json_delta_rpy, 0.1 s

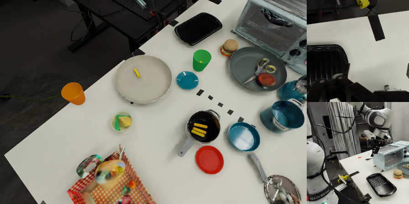R 416 97 239, -33 40 -86, 28 91 31, 88. Camera 699 -755 654, -29 34 -89, 76 65 0

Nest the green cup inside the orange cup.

{"arm": {"position": {"x": 6.2, "y": -18.2, "z": -12.5}, "rotation": {"roll": -0.9, "pitch": -0.9, "yaw": -1.1}}}
